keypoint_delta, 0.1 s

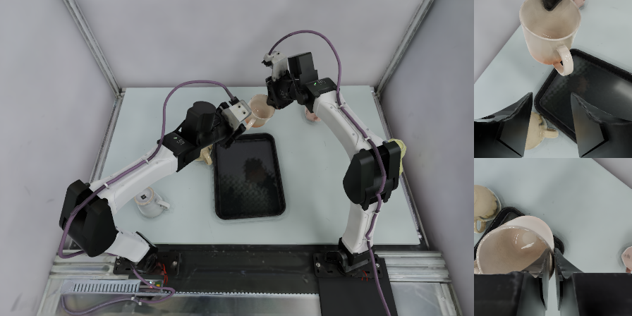R 91 707 647, -53 61 60, 77 4 64, 6. L -27 703 538, 61 42 68, 60 31 -74, 48. Camera 947, -2 86 52, 100 2 0

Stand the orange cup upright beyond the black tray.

R500501499504501503495501495 L500500500503502497497499503
